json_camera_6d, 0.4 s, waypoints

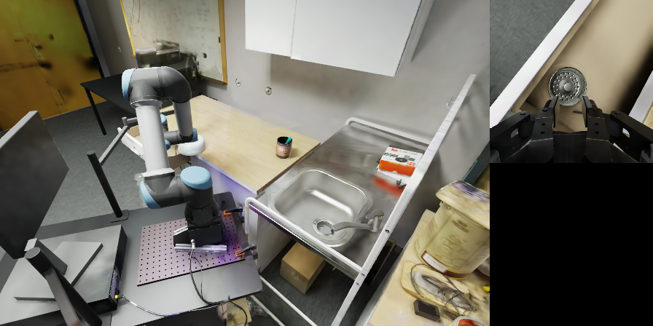R -504 -83 1527, -16 52 84, 11 -84 53, 29. Camera 833, 0 -80 -60
{"arm": {"position": [-0.504, -0.083, 1.527], "rotation": [-0.980, -0.181, -0.081, 0.111, -0.838, 0.535], "gripper": 0.029}}

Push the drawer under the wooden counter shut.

{"arm": {"position": [-0.547, -0.069, 1.459], "rotation": [-0.967, -0.247, -0.065, 0.225, -0.944, 0.241], "gripper": 0.000}}
